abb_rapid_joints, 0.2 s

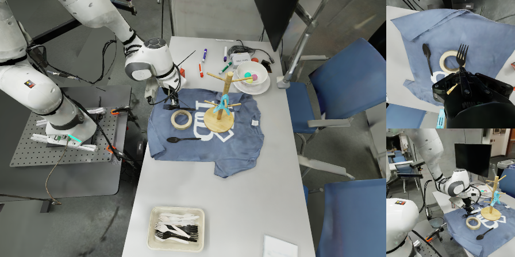R joints 55 19 -37 -147 15 168 3, 470 94 100, 15 -10 -98, -1 99 -10, 3. Camera 521 -421 856, 3 45 -89, 100 -6 0
MoveAbsJ [55.3,19.3,-37.1,-146.7,15.4,168.1,3.3], vmax, fine, tool0;
g_MoveTo 3.1;

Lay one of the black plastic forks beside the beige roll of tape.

MoveAbsJ [61.6,22.0,-39.0,-144.9,14.3,167.4,9.2], vmax, fine, tool0;
g_MoveTo 0.5;
